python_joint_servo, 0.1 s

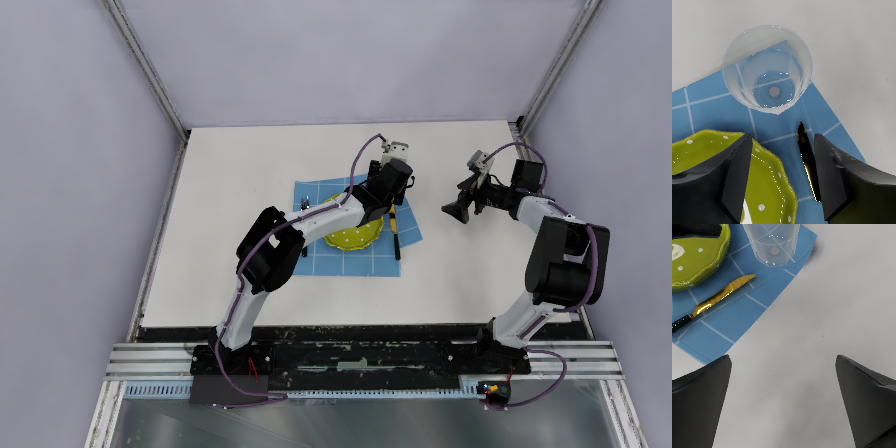R joints -14 98 57 -7 -59 -43, 405 -268 111, 54 75 -39, 81 -59 -2, 88. L joints -49 126 98 -9 -28 -17, 437 -89 117, 82 -23 -52, -28 -96 -2, 50. Camera -162 26 955, 50 3 -87, 0 -100 -3
right.servo_j([-0.248, 1.717, 0.990, -0.118, -1.021, -0.755])
right.gripper.move(0.088)
left.servo_j([-0.852, 2.194, 1.718, -0.157, -0.496, -0.302])
left.gripper.move(0.050)

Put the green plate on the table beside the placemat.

right.gripper.move(0.089)
left.servo_j([-0.922, 2.077, 1.643, -0.289, -0.549, -0.201])
left.gripper.move(0.046)
